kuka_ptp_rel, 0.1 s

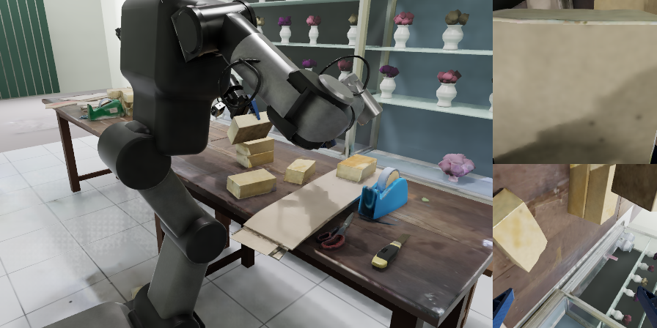R joints -17 -59 17 -106 77 -54 -75, 386 -115 207, 26 80 -54, -9 58 81, 100. L joints -42 76 -58 -116 -56 -37 75, 296 72 191, -1 -80 -60, 2 60 -80, 82. Camera -419 -903 514, 54 77 -36, 82 -57 0

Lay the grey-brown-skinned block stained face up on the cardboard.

R: PTP_REL {A1 5.24, A2 3.42, A3 -2.25, A4 -0.71, A5 -5.07, A6 -0.16, A7 -5.16}
R: GRIP(101.0)
L: PTP_REL {A1 3.64, A2 -4.38, A3 4.18, A4 5.87, A5 6.07, A6 -5.27, A7 7.96}
L: GRIP(78.5)
